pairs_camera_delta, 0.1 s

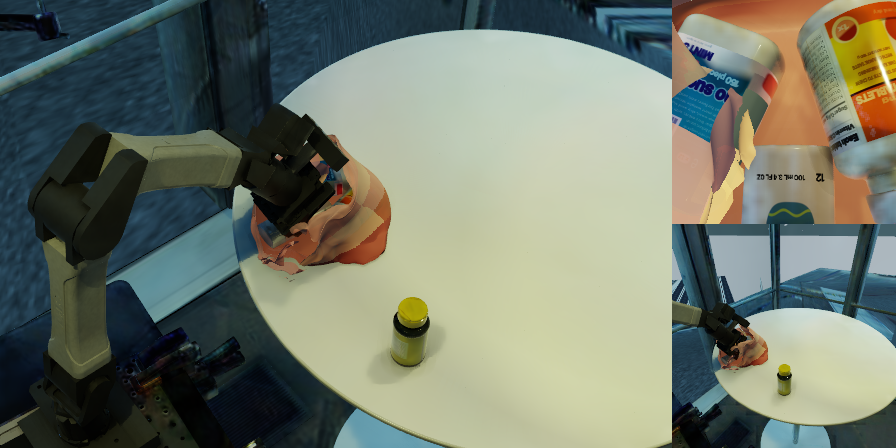R -74 -4 1409, 36 21 91, 60 70 -40, 41. Camera 1093, 1 -65 -76

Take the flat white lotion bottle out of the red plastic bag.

position x=+10 y=-16 z=-31 rotation rx=+3.1 ry=+3.8 rz=-0.7 grip=-13
